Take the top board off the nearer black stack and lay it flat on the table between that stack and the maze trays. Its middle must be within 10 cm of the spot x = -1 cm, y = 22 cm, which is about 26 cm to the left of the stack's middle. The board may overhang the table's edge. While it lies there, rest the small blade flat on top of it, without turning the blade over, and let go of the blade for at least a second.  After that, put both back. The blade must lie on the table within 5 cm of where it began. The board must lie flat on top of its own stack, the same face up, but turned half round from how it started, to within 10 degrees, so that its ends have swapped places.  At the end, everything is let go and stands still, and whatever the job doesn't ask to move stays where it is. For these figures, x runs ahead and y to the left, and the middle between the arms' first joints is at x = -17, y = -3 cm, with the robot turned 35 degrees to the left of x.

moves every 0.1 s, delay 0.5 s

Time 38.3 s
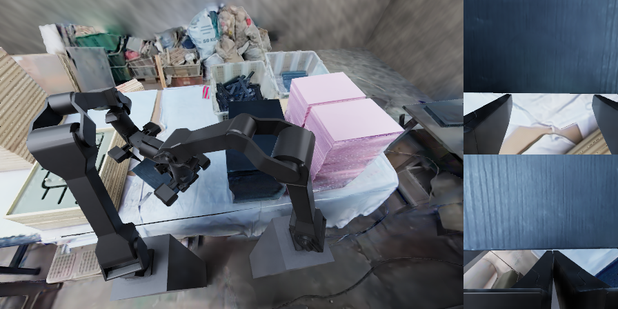C554 R460642318486598511559499581000 L419643350516598492440503420059

R492511501501504502500 L506516499497505498500
R493511501501504502500 L506516499498505498500
R493511501501504502500 L507516499498504498500
R493511502501504502500 L507516498498504499500
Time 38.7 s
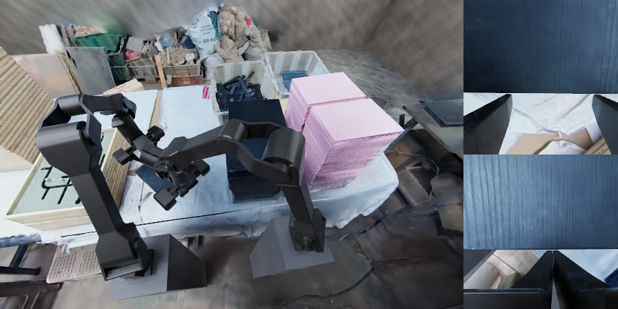C554 R459648317487598512563499577000 L419649351515598491436503424059

R493511501501505502500 L507517499498504499500
R493511502501505502500 L507516498498505499500
R493511502501504502500 L507517498498505499500
R494511502501504501500 L507516498498505499500
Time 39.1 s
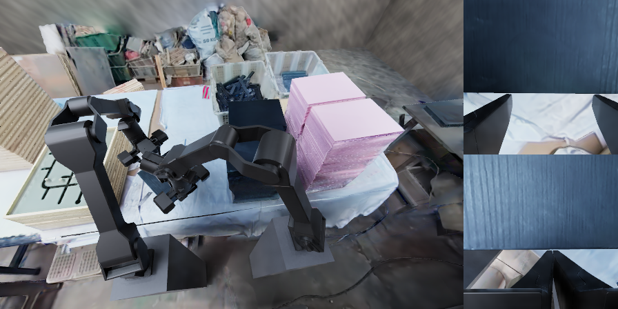C554 R458654316487598512567500574000 L420655352515598490431503427059

R493510502501505502500 L507517498498504498500
R493510502501505502500 L507516498498504499500
R493511503501505502500 L507516498498505499500
R493512502501504501500 L507516498498505499500
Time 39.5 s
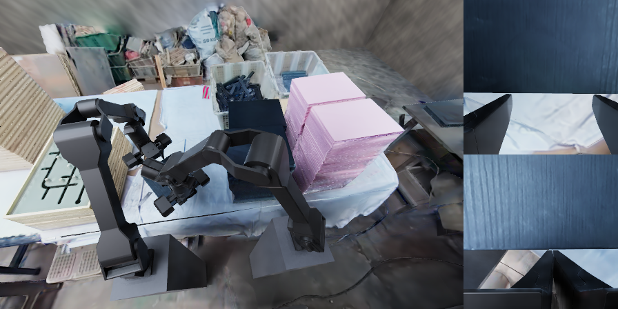C554 R457660315487598513572500570000 L421661353514598489427502432059

R493511502501504502500 L506517498498504499500
R493510503502505502500 L506517498498504499500
R493511503502505502500 L507516499498505499500
R493512502501505501500 L507516498498505499500
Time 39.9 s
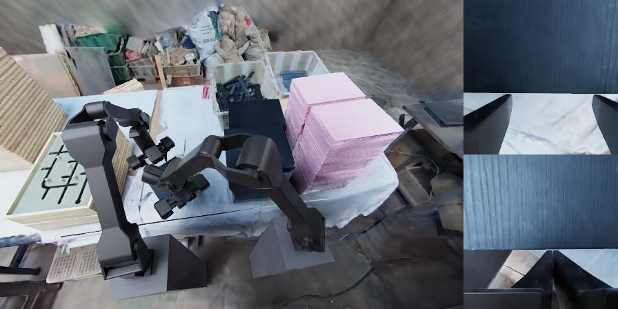C554 R456665314488598513575500566000 L422666354513598488424502435060

R493511503501505501500 L506517497498504499500
R493511503501504502500 L506517497498504499500
R493511503502504502500 L506517497498505499500
R493512503502505502500 L506517497498505499500
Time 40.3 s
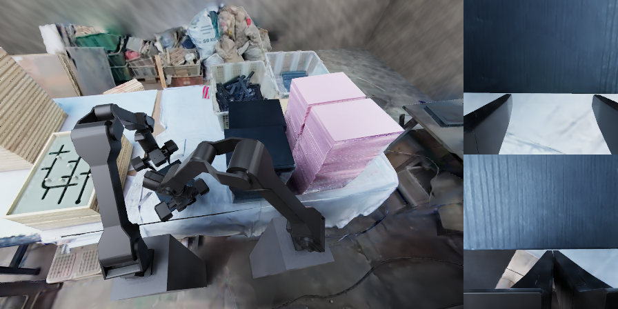C554 R455671313489598514579500562000 L424672355513598487421502439060

R493512503501505501500 L506516497498505499500
R493511504501505501500 L506516497498504499500
R493511504501505501500 L506517497498504499500
R494512503501505501500 L506517496498505500500
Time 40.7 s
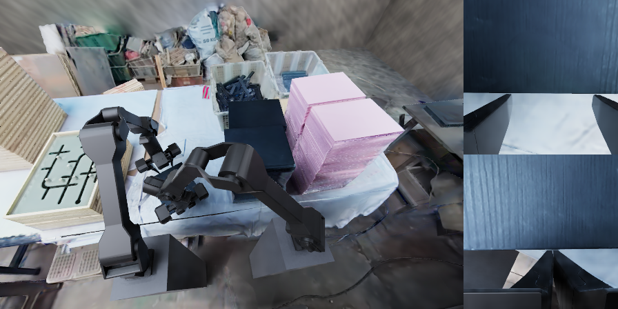C554 R454677312489598515582500557000 L425679356512598486417502445060

R493511503502504502500 L506517496498505500500
R495509504502503502500 L504514496498503499500
R496507505 L502512495
R497505505 L502510494
